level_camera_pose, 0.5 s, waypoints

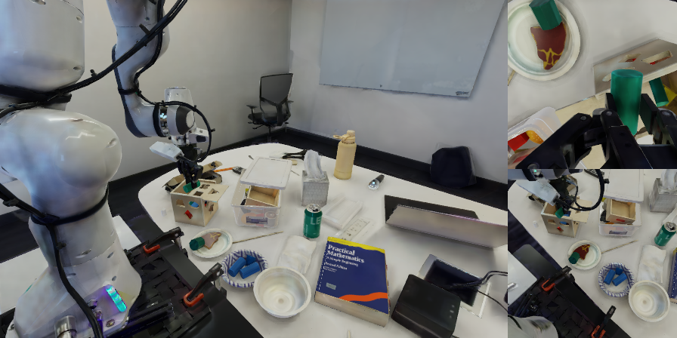R -241 450 804, -1 100 1, -77 -1 63, 28. Camera 649, -1 44 90, 100 2 0
R440613451499600501423499563028

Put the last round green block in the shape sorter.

R432616471500600500406500533000
